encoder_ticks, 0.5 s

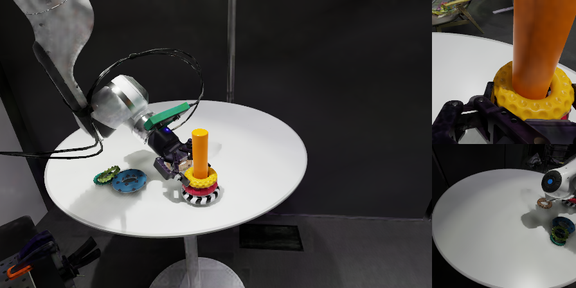R joints 17 32 1 -118 -70 110 -30, 555 -33 63, 17 -87 -47, -98 -19 1, 85. Camera 186 -479 482, 61 63 -49, 72 -70 -1
2244,2413,2063,700,1256,3305,1703,85

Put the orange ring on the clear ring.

2246,2360,2073,689,1276,3282,1666,60
